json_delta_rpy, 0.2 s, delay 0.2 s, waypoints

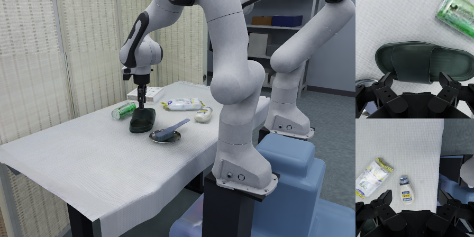R 323 -253 296, -4 0 -100, -100 -1 4, 85. L 547 109 107, 0 0 -100, 59 -81 0, 85. Camera -375 1088 573, 55 -75 -37, -81 -59 0

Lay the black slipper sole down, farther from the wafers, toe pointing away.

{"left": {"position": {"x": -12.0, "y": 13.7, "z": -29.7}, "rotation": {"roll": -1.9, "pitch": -0.9, "yaw": 0.5}}}
